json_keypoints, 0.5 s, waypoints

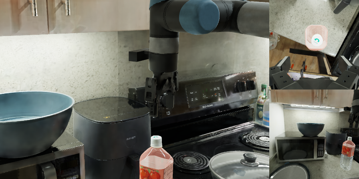R 457 -20 389, 1 0 -100, 13 -99 0, 85. Camera -36 686 648, 62 -75 -23, -77 -64 0
{"arm": {"points": [455.5, -19.7, 508.8, 449.7, 32.1, 388.6, 463.6, -71.9, 389.0]}}

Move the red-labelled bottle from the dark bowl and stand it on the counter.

{"arm": {"points": [456.3, -20.8, 511.2, 448.9, 31.5, 391.4, 462.4, -72.6, 391.1]}}
